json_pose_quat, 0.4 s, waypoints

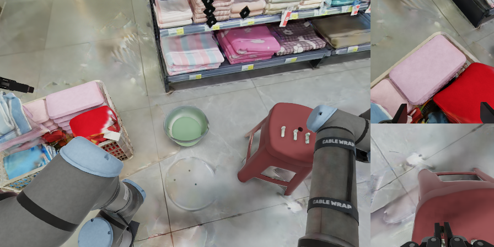R 514 -480 454, 0 0 -100, 2 100 0, 8. L 373 663 604, 48 0 -88, 0 -100 0, 87. Camera 87 -38 1171, 47 14 -87, 28 -96 0
{"right": {"position": [0.514, -0.480, 0.454], "rotation": [0.002, 0.011, 1.000, 0.002], "gripper": 0.008}, "left": {"position": [0.373, 0.663, 0.604], "rotation": [0.002, 0.969, 0.002, 0.247], "gripper": 0.087}}

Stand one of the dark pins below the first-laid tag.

{"right": {"position": [0.522, -0.478, 0.444], "rotation": [0.002, 0.011, 1.000, 0.001], "gripper": 0.000}, "left": {"position": [0.374, 0.667, 0.604]}}
